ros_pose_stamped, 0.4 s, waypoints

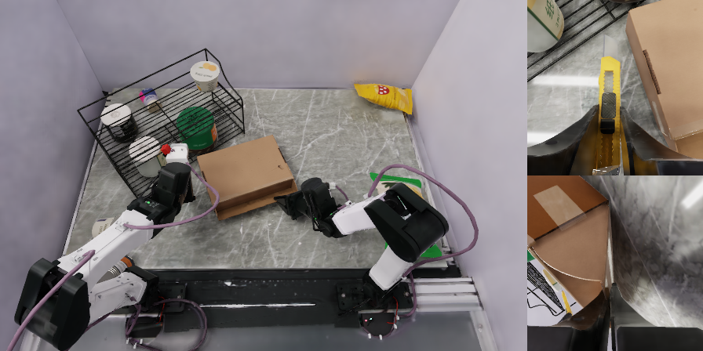R 292 -61 29, 66 43 -62, -60 -21 -77, 2. L 291 221 118, 81 4 -58, 4 -100 -1, 22. Camera -181 21 963, 51 -3 -86, -2 -100 2
right_pose: {position: {x: 0.2921, y: -0.0611, z: 0.0289}, orientation: {x: -0.758, y: 0.487, z: -0.178, w: 0.395}}
right_gripper: {position: 0.0024}
left_pose: {position: {x: 0.2911, y: 0.2208, z: 0.1178}, orientation: {x: -0.889, y: -0.018, z: -0.456, w: 0.012}}
left_gripper: {position: 0.0224}

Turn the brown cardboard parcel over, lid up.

right_pose: {position: {x: 0.2889, y: -0.0640, z: 0.0264}, orientation: {x: -0.763, y: 0.489, z: -0.175, w: 0.384}}
right_gripper: {position: 0.0000}
left_pose: {position: {x: 0.3134, y: 0.2130, z: 0.0840}, orientation: {x: -0.812, y: -0.027, z: -0.583, w: -0.009}}
left_gripper: {position: 0.0000}
